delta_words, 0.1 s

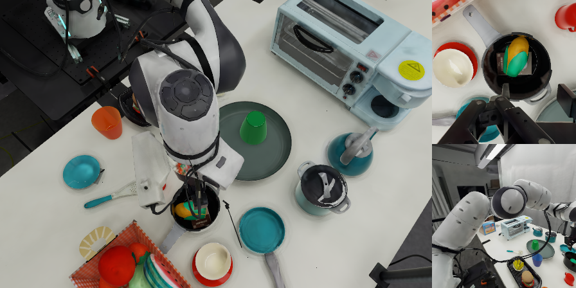R -46 691 245, -3 100 -1, -23 1 97, 59. Camera 857, 0 89 45, 100 0 0

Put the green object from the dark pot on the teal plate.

R right 6 down 10 near 8 tipaway 1 tipright 1 open 1
